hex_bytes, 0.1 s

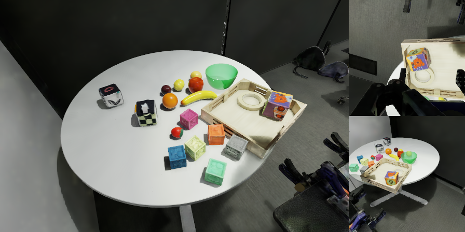R 398 178 368, 12 96 25, -80 24 -55, 72. Camera 554, -6 71 70, 100 8 0

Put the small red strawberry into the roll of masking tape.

7AC87D84F7F180A8282E2
